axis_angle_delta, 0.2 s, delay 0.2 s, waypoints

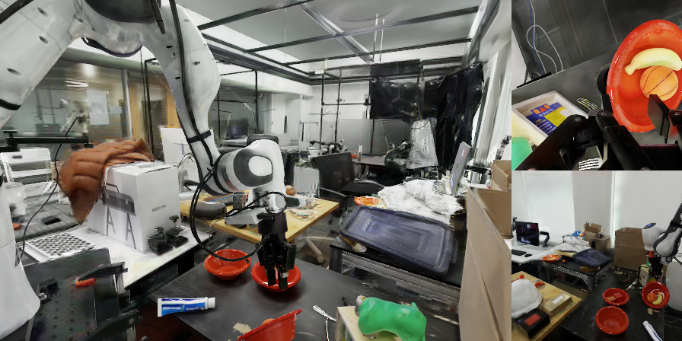R 513 -161 197, -16 -35 -92, 1 93 -36, 40. Camera 168 -564 577, 56 80 -20, 82 -57 0

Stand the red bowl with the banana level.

position: 0.9 -1.8 -2.4; rotation: -0.39 -0.13 0.91 4.3; gripper: 4.0
